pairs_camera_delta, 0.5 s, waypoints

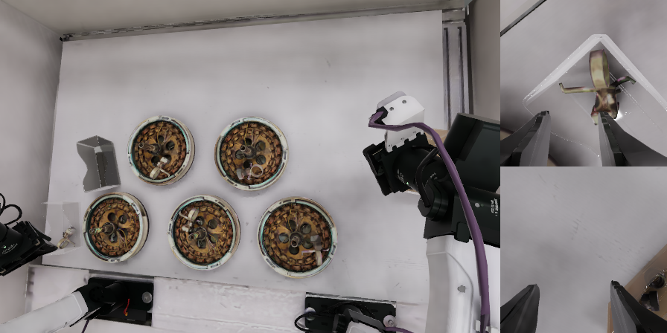R 257 -12 517, -13 -39 91, 85 -52 -11, 45. L -536 208 707, -5 58 82, -75 -56 35, 30. Camera 698, -19 -9 -98

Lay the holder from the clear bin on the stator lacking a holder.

R: rotation rx=+0.1 ry=+0.0 rz=+0.0 grip=+1 | L: position x=-5 y=+12 z=+54 rotation rx=+7.6 ry=-4.0 rz=-9.1 grip=-1
